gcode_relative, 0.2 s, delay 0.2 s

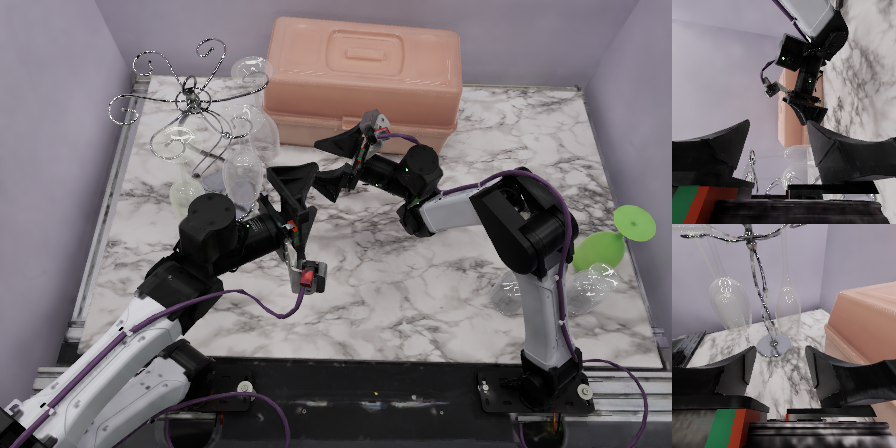R 391 99 178, 30 93 19, 95 -29 -7, 77. L 243 99 288, 51 -85 -12, -22 1 -98, 91. Camera -170 86 936, 49 -3 -87, 0 -100 3

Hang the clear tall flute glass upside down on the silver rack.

T1 G91 G1 X-1.8 Y1.8 Z1.0 A0.3 B-0.2 C0.6 S77.6
T2 G91 G1 X0.0 Y0.0 Z0.0 A0.0 B0.0 C0.0 S91.4
